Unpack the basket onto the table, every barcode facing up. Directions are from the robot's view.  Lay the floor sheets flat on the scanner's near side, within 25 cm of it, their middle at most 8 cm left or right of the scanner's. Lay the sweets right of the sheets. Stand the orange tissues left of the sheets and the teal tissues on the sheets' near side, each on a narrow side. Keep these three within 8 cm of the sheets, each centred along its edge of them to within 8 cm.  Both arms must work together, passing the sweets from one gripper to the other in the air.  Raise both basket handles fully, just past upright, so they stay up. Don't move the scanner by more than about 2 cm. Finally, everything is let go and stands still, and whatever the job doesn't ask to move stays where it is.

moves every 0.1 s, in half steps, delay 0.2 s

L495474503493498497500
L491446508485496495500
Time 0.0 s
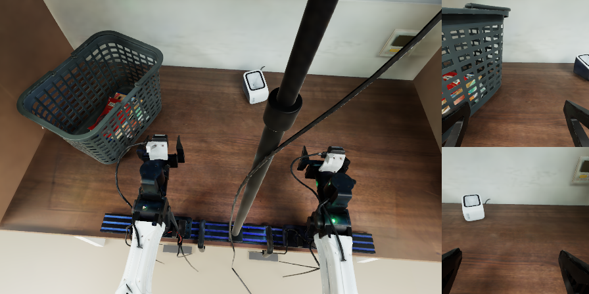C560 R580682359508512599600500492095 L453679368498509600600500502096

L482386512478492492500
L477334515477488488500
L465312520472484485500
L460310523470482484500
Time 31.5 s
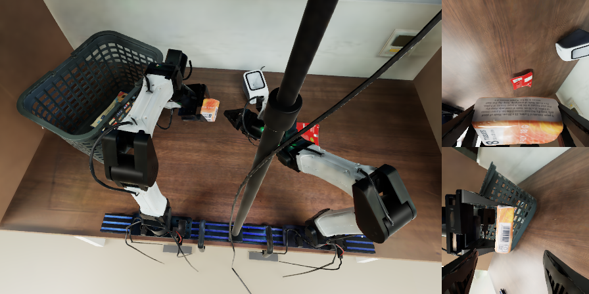C560 R505667380422524558545586525063 L489672388555582518515469594071

R449496550 L517472494503502485490
R465492536 L514474497503502487490
R480490523 L510476498504502491490
R489484517503504503500 L504482499503500495490
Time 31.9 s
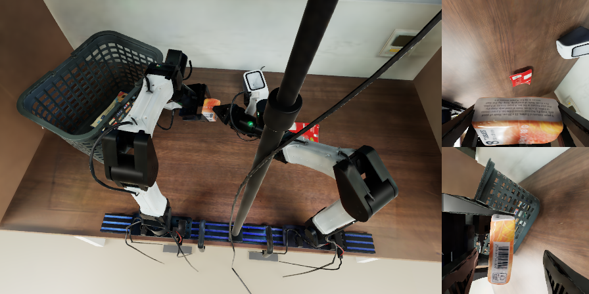C560 R497669385422524557545586525063 L490671388558580517513470594071

R491484514 L500486500
R491486514 L498490502
R491488514 L498492502
R492490510 L499496504
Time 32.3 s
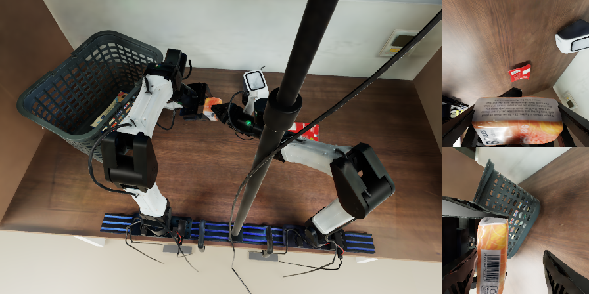C560 R496669386422524558545586525063 L491669387560578517513469594071

R495494507 L499496504
R499496504 L499496504
hold
hold
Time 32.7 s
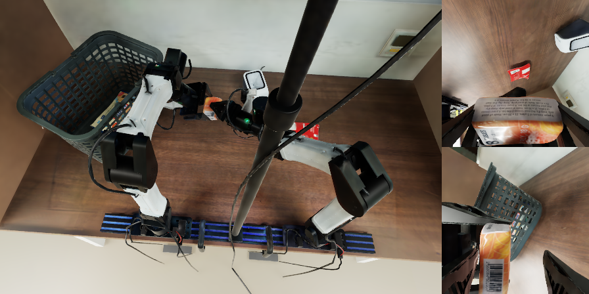C560 R495668388422523559544586525063 L491669387560578518513468594071

hold
hold
R495490497
R489480494
R491482494500500500460
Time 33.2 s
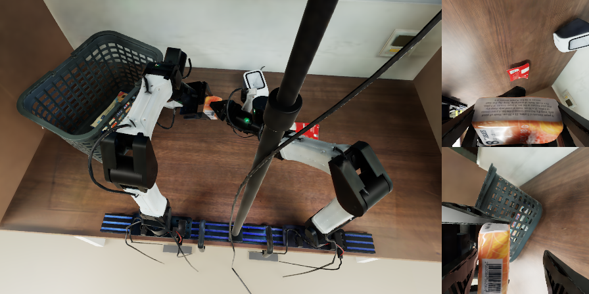C560 R495667388422523559544586525063 L491668388560578518512468594071

R497488495500500500460
R503494497500502500468
R508500498498502498486
R508500498498502498492
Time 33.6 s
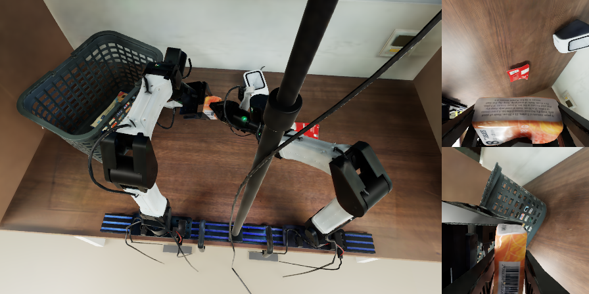C560 R493665387422522558543586526021 L491668388560578519512468594071

R508500498498502498494
R508500498500502498494
R508500498500502498494
R506502499500502500504 L500500500500502500517
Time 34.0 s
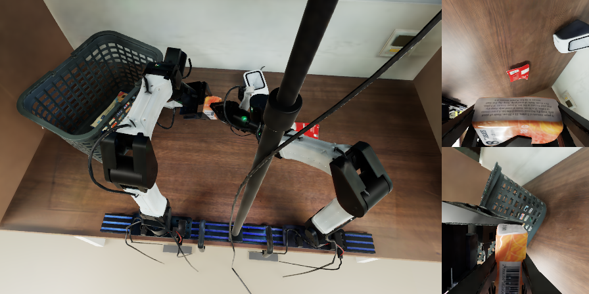C560 R493665387422522558543586525017 L491668388560578519512468594071

R506502499 L498500500500502500516
R504502499 L498502500500502500511
L500506498
R501502496 L500506498
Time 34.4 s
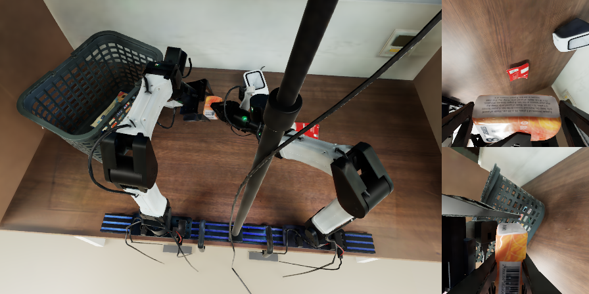C560 R493665387423523559544586524017 L491668388560578519513468594085

R501502496 L500506498
R499502496 L495498497
L489490496
L477472497
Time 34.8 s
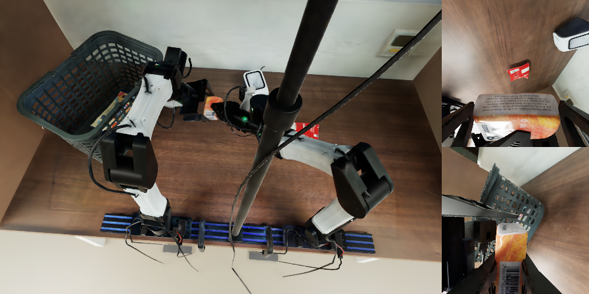C560 R494665387423523559544586524017 L491668387560578518514468594085

L469460496
R517510494495498487500 L465454497
R534520489493498475500 L465452497
R534538507490498455500 L454452506520506506505
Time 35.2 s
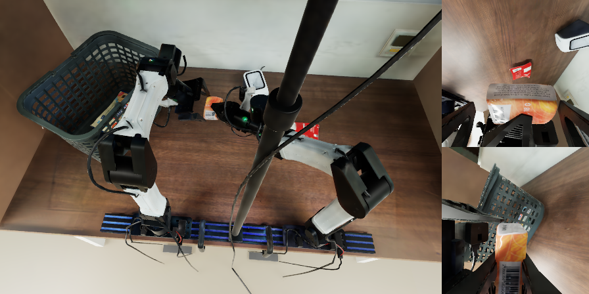C560 R494666387423524559545586523017 L488664385559579516513470595085

R525546530494496442500 L444454514532510514505
R513548550498492433500 L422450519545518527508
R512556565499492429500 L402438519555522537506
R514570568496494423500 L384428520561528548500
